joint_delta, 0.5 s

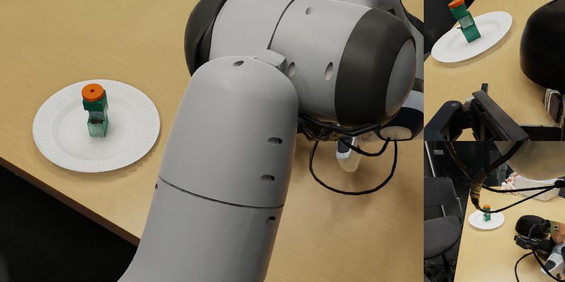R joints -30 42 -18 -105 70 88 53, 522 -202 27, 40 85 -34, 75 -52 -40, 66. Camera -187 2 856, 63 -13 -77, -20 -98 0

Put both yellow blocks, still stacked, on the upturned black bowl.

R471455463455451459482499
